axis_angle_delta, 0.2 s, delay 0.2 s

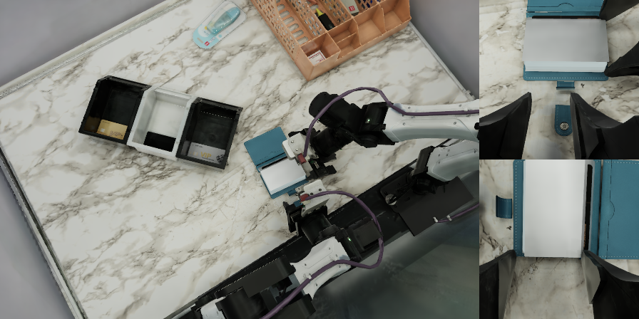R 187 -74 34, 4 73 -69, 100 -8 -2, 69. L 121 -4 49, 90 -7 -43, -9 -100 -2, 39. Camera 49 195 1062, 22 -14 -97, -53 -85 0

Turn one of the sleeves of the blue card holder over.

right position: 0.6 0.4 0.2; rotation: 0.53 -0.83 -0.19 1.5; gripper: 7.0
left position: 0.0 0.0 0.0; rotation: 1.00 0.08 0.02 0.1; gripper: 3.8
